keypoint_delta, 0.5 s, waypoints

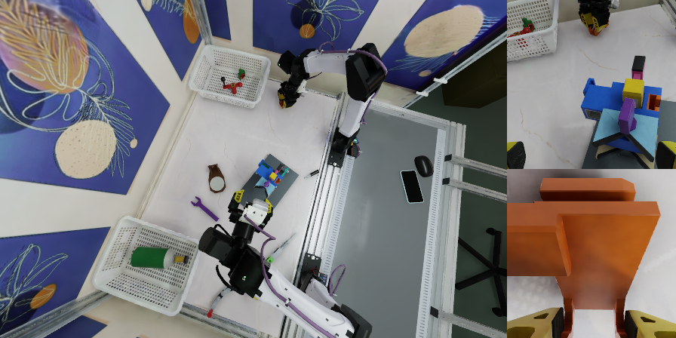R 145 819 533, -23 96 -15, 44 -3 -90, 31. L -2 579 45, 26 40 88, 92 16 -35, 71. Camera 847, -1 97 23, 100 1 0

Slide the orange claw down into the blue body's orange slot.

R518364311461475530443494596 L500500500496499502504500499
